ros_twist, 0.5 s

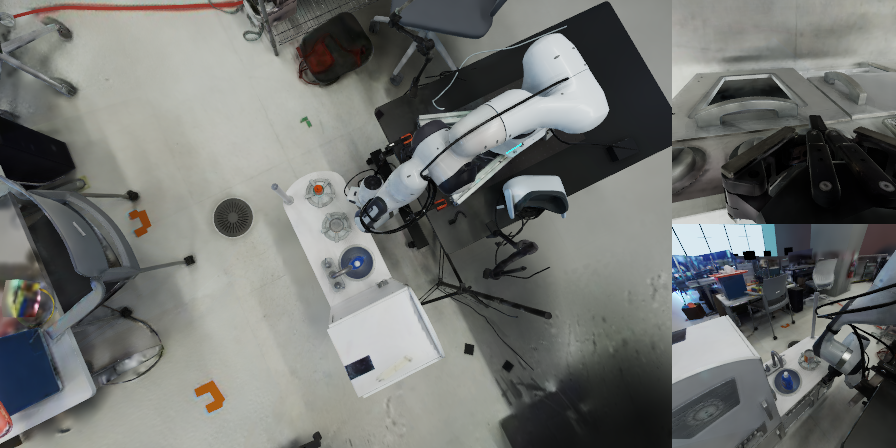R 496 46 -52, 12 22 -97, -4 97 22, 0. Camera 683 155 1511, -3 -8 -100, -92 40 0

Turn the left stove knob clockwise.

twist: {linear: {x: -0.054, y: -0.008, z: 0.013}, angular: {x: -0.02, y: 0.22, z: 0.05}}
gripper: {position: 0.000}
